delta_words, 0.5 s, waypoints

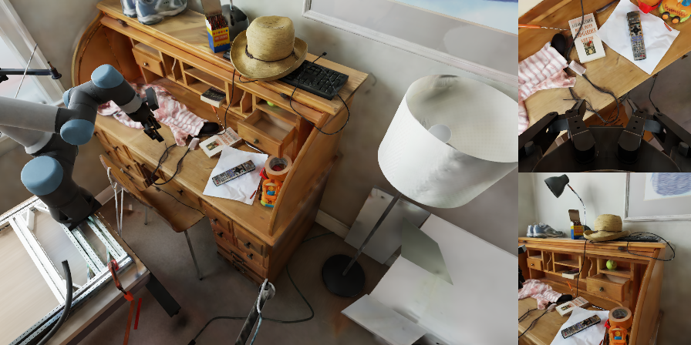R -384 786 798, 27 95 13, 34 3 -94, 63. Camera 1024, 0 79 61, 100 0 0

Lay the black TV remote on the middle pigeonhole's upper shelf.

R right 177 down 153 near 73 tipaway 9 ccw 8 tipright 23 open 1
